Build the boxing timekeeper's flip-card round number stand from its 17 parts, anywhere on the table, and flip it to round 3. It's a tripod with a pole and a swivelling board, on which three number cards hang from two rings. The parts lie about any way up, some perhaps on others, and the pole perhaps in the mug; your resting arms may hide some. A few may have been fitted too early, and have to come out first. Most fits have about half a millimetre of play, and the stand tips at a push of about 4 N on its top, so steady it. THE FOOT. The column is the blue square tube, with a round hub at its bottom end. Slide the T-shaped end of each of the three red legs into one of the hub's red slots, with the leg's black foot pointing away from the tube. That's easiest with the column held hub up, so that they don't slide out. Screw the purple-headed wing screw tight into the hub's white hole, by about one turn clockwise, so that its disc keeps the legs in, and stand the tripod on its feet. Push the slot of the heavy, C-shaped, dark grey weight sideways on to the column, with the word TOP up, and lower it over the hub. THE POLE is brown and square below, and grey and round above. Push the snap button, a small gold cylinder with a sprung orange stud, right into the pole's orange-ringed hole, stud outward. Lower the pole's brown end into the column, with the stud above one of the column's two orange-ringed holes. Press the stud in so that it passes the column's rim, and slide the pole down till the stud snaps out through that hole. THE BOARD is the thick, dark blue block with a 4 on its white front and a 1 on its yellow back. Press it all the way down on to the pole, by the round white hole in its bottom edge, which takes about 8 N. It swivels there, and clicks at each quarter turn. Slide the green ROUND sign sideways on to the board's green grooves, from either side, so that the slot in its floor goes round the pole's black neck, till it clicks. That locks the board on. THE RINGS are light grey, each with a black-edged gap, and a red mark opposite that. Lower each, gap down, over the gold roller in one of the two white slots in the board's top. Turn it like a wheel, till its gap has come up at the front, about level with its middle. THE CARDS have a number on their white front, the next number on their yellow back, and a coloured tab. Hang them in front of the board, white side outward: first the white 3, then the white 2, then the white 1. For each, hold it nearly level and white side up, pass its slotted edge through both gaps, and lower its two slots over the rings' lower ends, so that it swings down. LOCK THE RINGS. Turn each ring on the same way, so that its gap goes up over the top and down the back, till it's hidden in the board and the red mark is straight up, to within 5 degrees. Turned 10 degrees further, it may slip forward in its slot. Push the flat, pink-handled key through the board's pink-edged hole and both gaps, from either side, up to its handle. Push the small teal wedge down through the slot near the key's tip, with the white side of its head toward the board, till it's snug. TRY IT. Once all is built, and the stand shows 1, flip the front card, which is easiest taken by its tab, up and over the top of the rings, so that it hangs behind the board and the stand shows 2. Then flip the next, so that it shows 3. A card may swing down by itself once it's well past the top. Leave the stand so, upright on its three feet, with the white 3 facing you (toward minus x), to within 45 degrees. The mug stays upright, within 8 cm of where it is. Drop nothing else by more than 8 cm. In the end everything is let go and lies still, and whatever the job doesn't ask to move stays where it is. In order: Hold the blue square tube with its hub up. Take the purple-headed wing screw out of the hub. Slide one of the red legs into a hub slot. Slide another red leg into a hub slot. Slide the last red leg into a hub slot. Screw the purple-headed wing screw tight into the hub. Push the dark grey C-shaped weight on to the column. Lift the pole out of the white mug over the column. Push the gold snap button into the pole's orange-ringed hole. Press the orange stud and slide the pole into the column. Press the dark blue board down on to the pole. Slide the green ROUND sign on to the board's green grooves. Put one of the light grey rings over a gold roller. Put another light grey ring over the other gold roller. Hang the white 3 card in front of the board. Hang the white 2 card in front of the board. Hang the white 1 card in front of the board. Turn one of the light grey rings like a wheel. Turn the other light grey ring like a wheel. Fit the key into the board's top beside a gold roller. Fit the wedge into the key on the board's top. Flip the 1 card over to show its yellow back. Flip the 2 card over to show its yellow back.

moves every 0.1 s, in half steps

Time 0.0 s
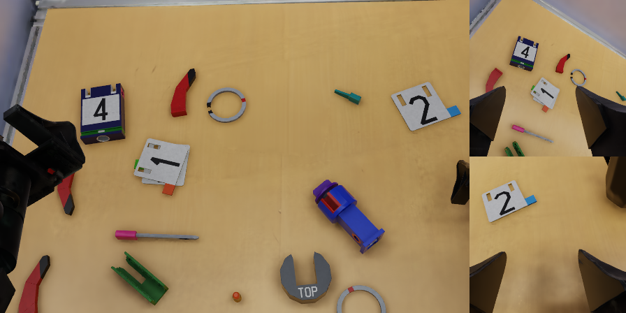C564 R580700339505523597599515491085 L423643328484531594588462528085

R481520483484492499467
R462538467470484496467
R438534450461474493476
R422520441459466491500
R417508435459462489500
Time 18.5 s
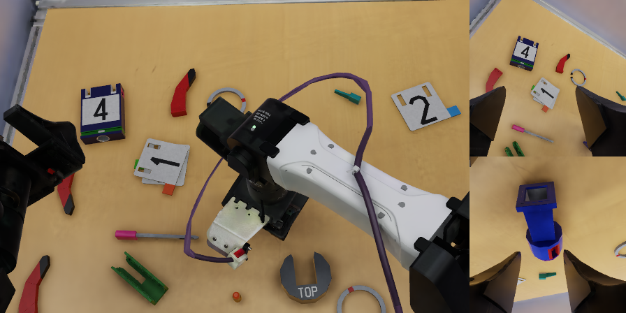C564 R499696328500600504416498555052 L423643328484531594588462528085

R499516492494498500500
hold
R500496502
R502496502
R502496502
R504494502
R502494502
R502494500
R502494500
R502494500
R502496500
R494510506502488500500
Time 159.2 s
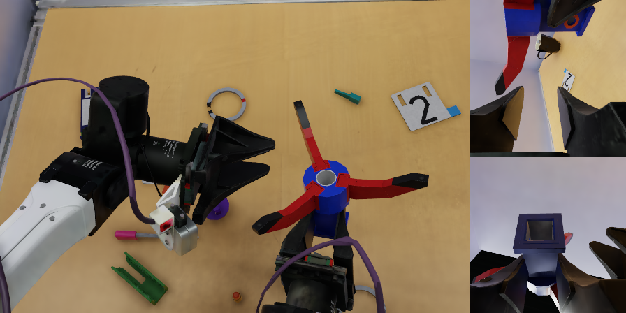C564 R514659307528520594405519525031 L494655321597513481480589458042

R533572456469480432490 L464524508405450545500
R535582450465480428490 L462524507405446545500
R537590449463482426490 L462522505405444543500
R539592451461486428490 L462516505407442542500
R545594453461490432490 L462512505409440540500
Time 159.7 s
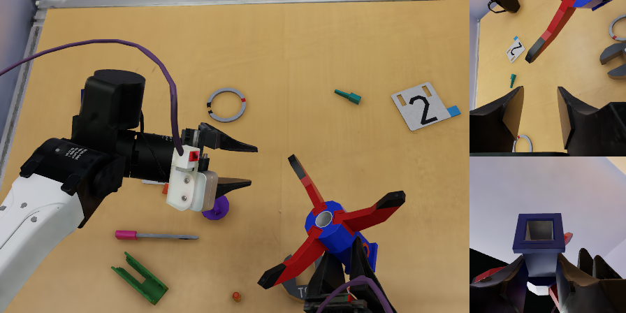C564 R519670298523520595419559507031 L489660322595532496481545413042

R540580463466496448490 L464512502411438540500
R536568469473500460490 L466518502411436540500
R529550480478504475490 L468526502411432540500
R525540486481508483490 L466530504413430540500
R523536490483510485490 L466528504415426540500
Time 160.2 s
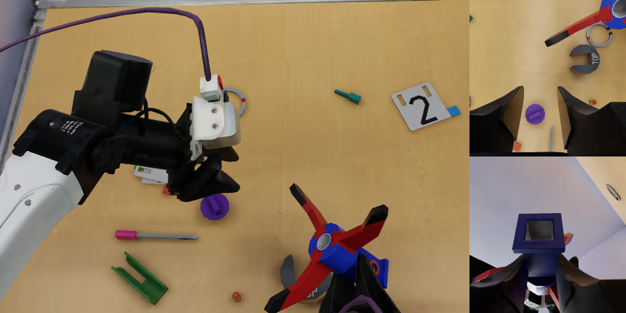C564 R521675294521521595430571500031 L484662322586552504507498400042

R524534492483510487490 L466522506418424540500
R524534492483510489490 L468518508425420541500
R522536493483510489490 L468518508429418541500
R522534493483510491490 L466520508433414543500
R518530495485508491490 L466520508435412545500
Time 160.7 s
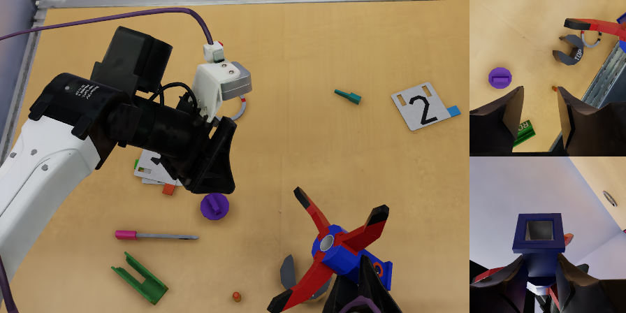C564 R523676294523524594432573498031 L479667323565576507556459428042

R514524497490508495490 L465522512441410544500
R510516497494506496490 L467522512445408546500
R504510500 L465526514451404547500
L465526516457402551500
L465532520465400552500
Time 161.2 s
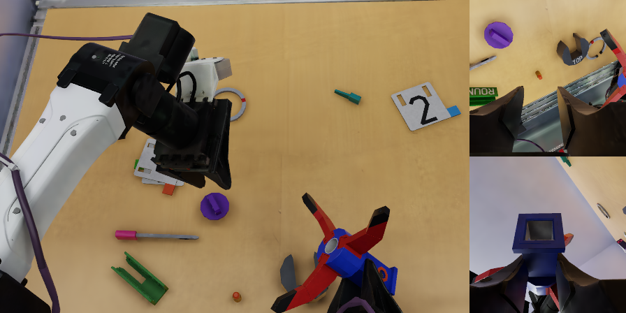C564 R524680293527527592434575497031 L475672324538592504591463482042

R498494500 L465536522470400554500
R498496500 L466546528480402554500
R498496500 L468554534488404553500
R498496500 L474570532495420544500
R498496500 L482582531500438536500
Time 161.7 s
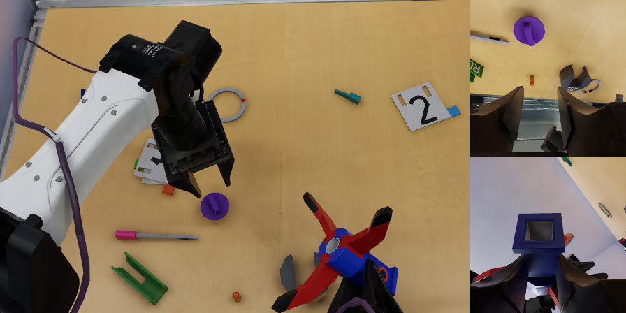C564 R525679293527527592433574498031 L472683326510600499593491534042

R498496500 L483576519502462526500
R498496500 L482572507501482518500
R496496500 L486546507505492512500
R498498500 L491524511507496508500
R496498500 L493510515508496505500
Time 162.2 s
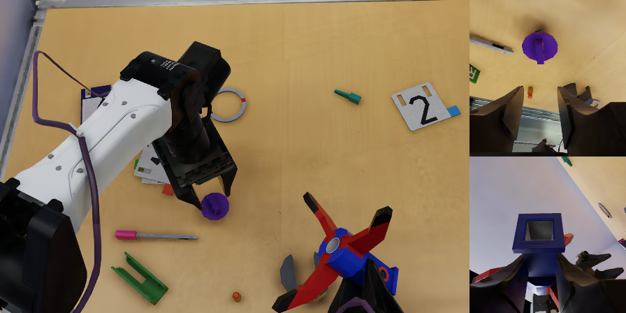C564 R525679293527527592434575498031 L471692326503600496590499544042

R496498500 L493508515509498507500
R496498500 L493508513509498507500
R496498500 L491508511509498507500
R498498500 L493508509506498506500
R496498500 L492506507504498504500
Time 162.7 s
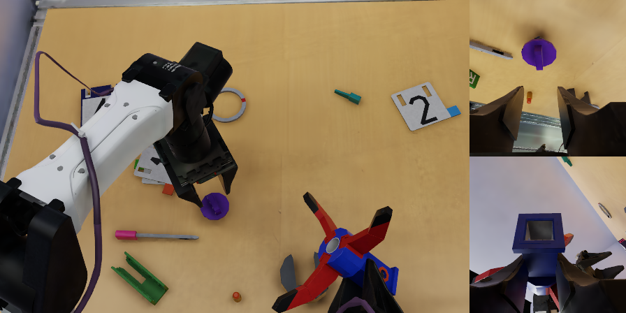C564 R525679293527527592434575498031 L470693327501600499590500545042

L496500504
hold
hold
hold
hold
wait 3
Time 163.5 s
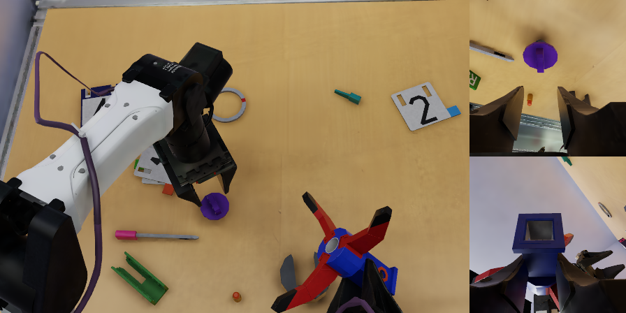C564 R524679293527527592433574498031 L470693327500600500589500545042

L500516506502500498489
L501530514506500496489
L501538516506498496491
L501536516506500496500
L503530516506500496500
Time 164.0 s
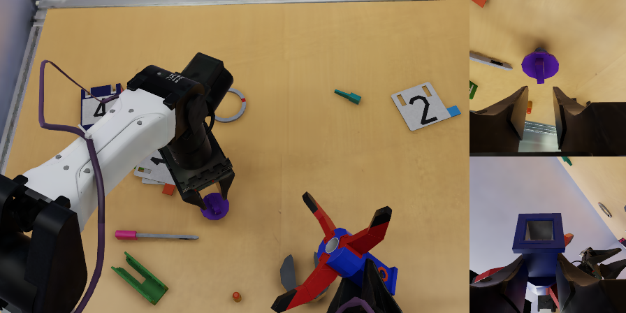C564 R524679293527527592433574498031 L470698327500600501589500545031

L503528512
L501522508
L498520506500500498500
L498518504
L496520500496500500500
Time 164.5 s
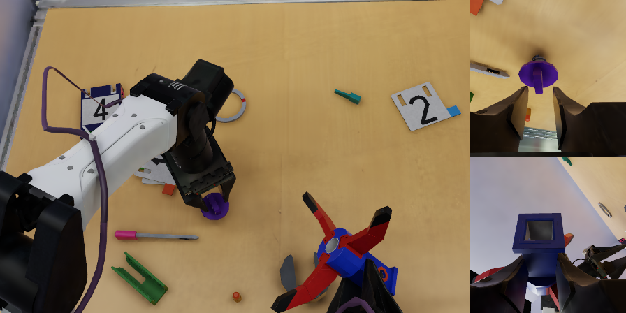C564 R524679293527527592433574498031 L470702328501600502589498545031

L496524498
L496520498
L496518500
L496514502
L498512502
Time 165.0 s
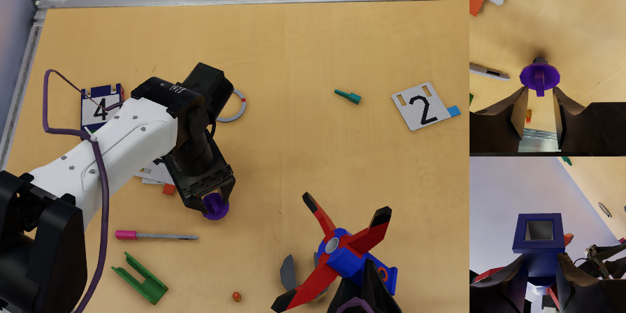C564 R524679293527527592433574498031 L470703327501600502589499545031

L496512502
L496512502
L496512500
L496508500
hold
hold
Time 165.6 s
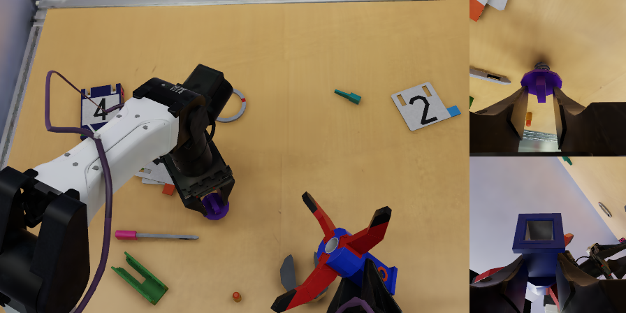C564 R524679293527527592433574498031 L469705327500600500589500546031

hold
hold
L500498500500502500468
L500498500500502500468
L502498500500500500480
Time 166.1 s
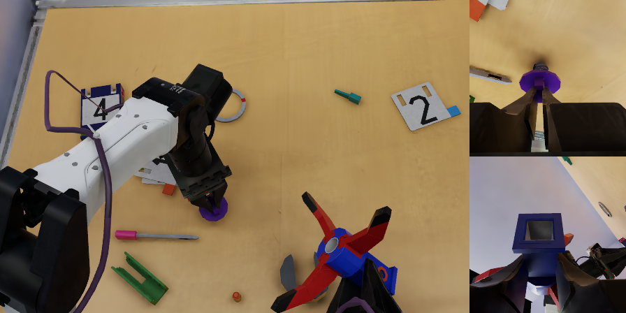C564 R524679293527527592433574498031 L469705327500600500589500545008

L502500502500500500492
L502500502500500500492
L502498502500500500492
hold
hold
L502498504
L502498504
L502498504
L502498504
L502498504
L502498504
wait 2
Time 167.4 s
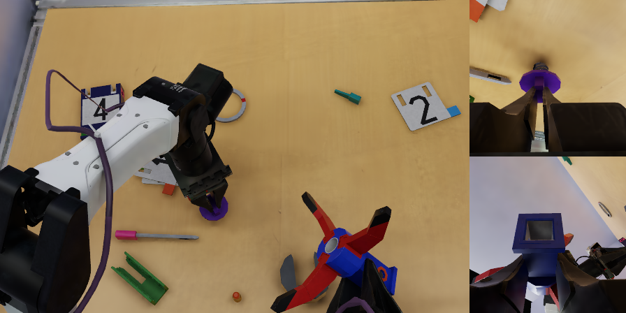C564 R524679293527527592433574498031 L469705327500600500589500545008

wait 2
L497478490496500502492
L495456480492498503492
L504424472486494495492
L513402459481490485492
L537372447469480464492
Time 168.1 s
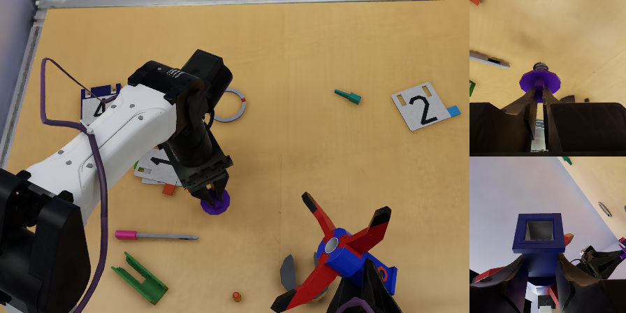C564 R524679293527527592433574498031 L471696327504600496589499546008

L554348438462470446492
L570332433453460431492
L581324430447454423492
L593334426438456420492
L603342425432458418492
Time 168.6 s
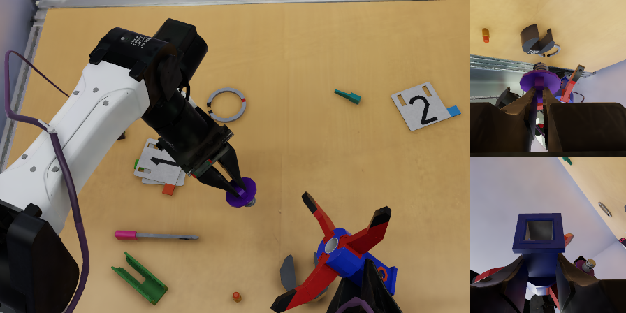C564 R524679293527527592433574498031 L482675321538590480575482563008

L607370425433464424492
L607390427435470432492
L595436425451480451492
L589470430466490466492
L566490439479496479492
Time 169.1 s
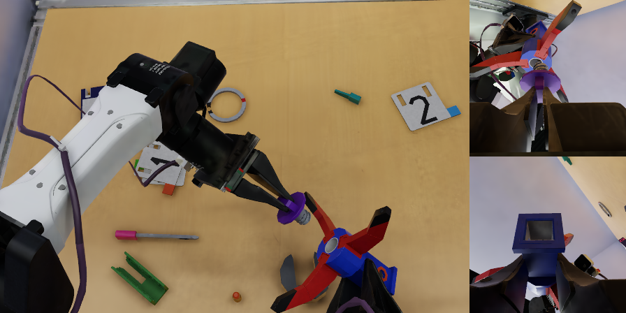C564 R524679293527527592433574498031 L500665309568564463558486580009

L545496449487498487492
L524488466493498488492
L510478475495498490492
L505470482497498490492
L503470480495500490492
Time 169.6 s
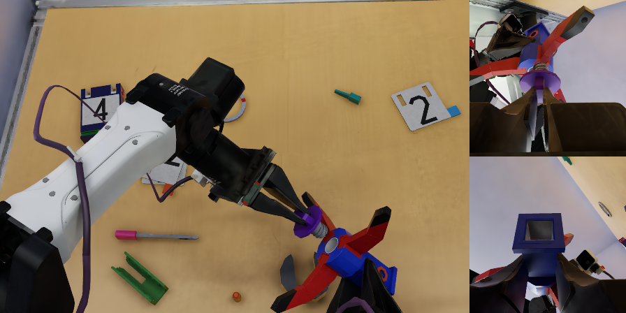C564 R524679293527527592433574498031 L504667307568562462557487581009

L503470478495500490492
L503472478495500490492
L501474478495500492492
L501482484496502494492
L501494492
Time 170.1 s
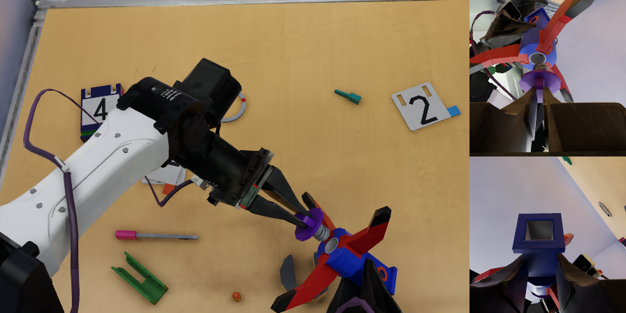C564 R524679293527527592433574498031 L504663304571559462556485581009

L502504498
L500508500
L500510500
L500510502
L500510502
L500508502
L500508500
L500508500
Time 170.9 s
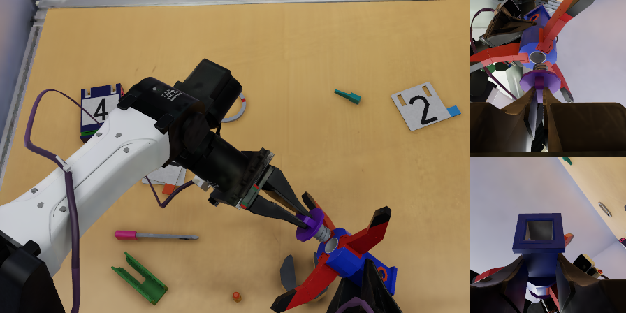C564 R524679293527527592433574498031 L505663304572558461556486581009

L500506500
L500504500
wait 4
L504504498502498502492
L508508495500496504492
L508512495500494506492
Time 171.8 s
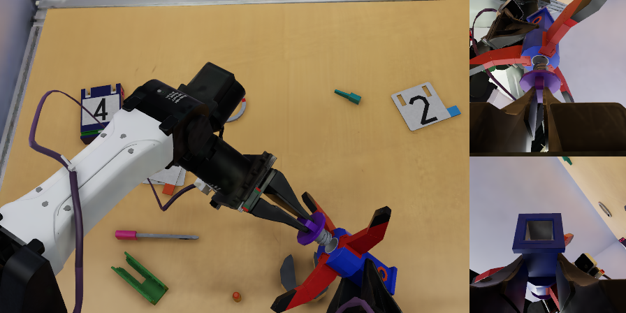C564 R524679293527527592433574498031 L505664303570558459557488581008

L508510495500494506492
L506506496504496504492
L504498498506496502492
L502496500506496502492
L500494500506496502492
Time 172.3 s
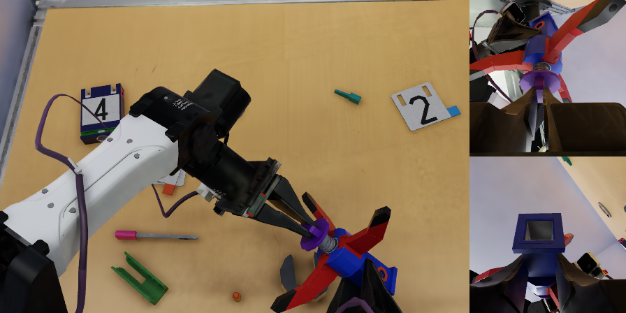C564 R524679293527527592434575497031 L506666302570558459556491582008

L500494500506496502492
L500494500506498502492
L500494500506498502492
L500494500506498500492
L500494500
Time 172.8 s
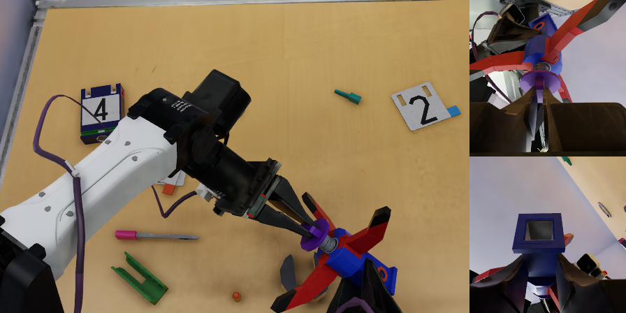C564 R524679293527527592434575497031 L506666302570560460556490582008

L500494500
L500496502
hold
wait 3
L502500500513512491492
L504502500527524484492
